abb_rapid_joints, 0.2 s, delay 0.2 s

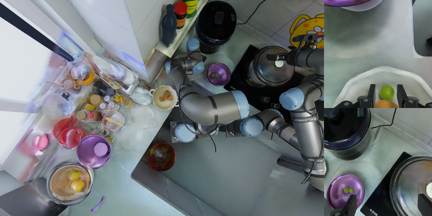R joints -73 -55 -112 -77 83 15, 378 -272 428, 48 0 -88, 0 -100 0, 88. L joints -84 -104 -117 -54 81 136, 487 88 61, -10 -17 -98, -77 63 -3, 34. Camera 79 353 1202, 10 -1 -100, -9 -100 0
T_ROB_R: MoveAbsJ [-73.5,-54.8,-111.5,-77.5,82.9,14.6], vmax, fine, tool0;
T_ROB_R: g_MoveTo 87.6;
T_ROB_L: MoveAbsJ [-84.2,-104.4,-117.3,-53.5,81.4,135.7], vmax, fine, tool0;
T_ROB_L: g_MoveTo 34.3;

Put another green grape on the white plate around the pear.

T_ROB_L: MoveAbsJ [-95.5,-95.4,-120.3,-51.9,83.5,108.9], vmax, fine, tool0;
T_ROB_L: g_MoveTo 33.7;
